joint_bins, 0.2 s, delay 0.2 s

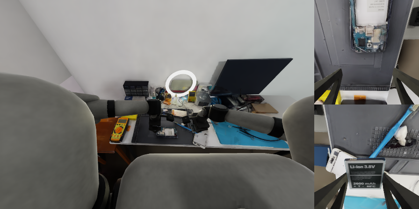R joints -25 66 -54 -133 -29 51 -70, 385 -191 78, -2 1 -100, 100 3 -2, 56. L joints -51 39 -78 -117 -4 67 -50, 396 73 88, 1 -1 -100, -100 1 -1, 82. Torso joints 686. Base. Camera 66 60 617, 70 0 -71, 0 -100 -1

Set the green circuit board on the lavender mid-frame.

118 97 109 140 112 152 118 129 125 156 128 126 128 102 127 238 128 128 128 128
